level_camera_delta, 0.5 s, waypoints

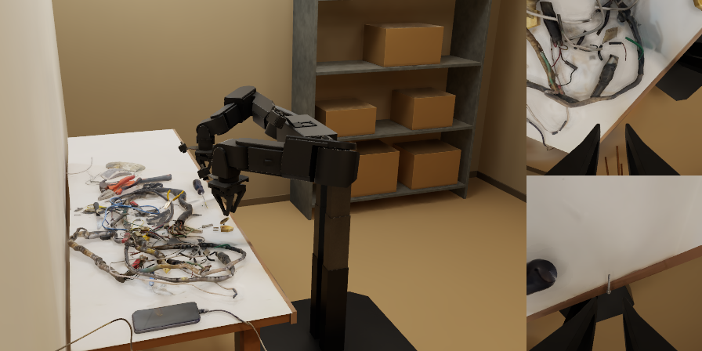R -223 755 2128, -1 100 1, 11 -1 99, 25. L -94 635 1462, 0 100 1, 61 -1 80, 25. Base. Camera 798, 0 34 94, 100 0 0

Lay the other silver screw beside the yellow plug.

R500530506503506499501 L500500500500500500501 B500500499
